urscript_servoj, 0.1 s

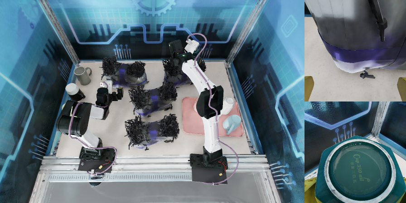R joints 26 126 123 -44 54 39, 548 -197 247, 70 -56 -44, -61 -79 4, 75. L joints -5 90 22 45 -4 -6, 390 282 85, 92 -1 -39, 2 -100 6, 93. Camera -197 -9 963, 50 3 -86, 7 -100 0
servoj([0.4493, 2.2013, 2.1425, -0.7652, 0.9431, 0.6726]) # right
rq_move(49) # right
servoj([-0.0806, 1.5721, 0.3856, 0.7919, -0.0698, -0.1028]) # left
rq_move(0) # left

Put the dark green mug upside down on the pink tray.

servoj([0.4420, 2.1994, 2.1325, -0.7436, 0.9249, 0.6610]) # right
rq_move(85) # right
